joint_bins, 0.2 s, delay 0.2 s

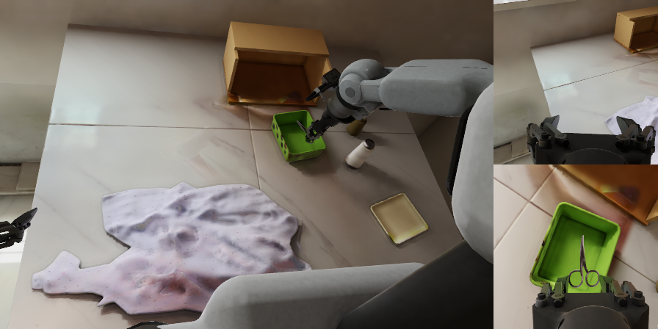R joints 66 63 -127 93 128 -39 9, 563 -234 81, 25 -5 -97, 54 -82 18, 49. L joints 135 -48 -113 -123 -53 34 48, 298 447 227, 75 -31 -58, -39 -92 -1, 89. Camera -12 202 857, 51 -24 -83, -12 -97 21

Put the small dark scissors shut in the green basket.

120 138 118 124 131 141 124 112 128 128 128 128 128 128 128 255
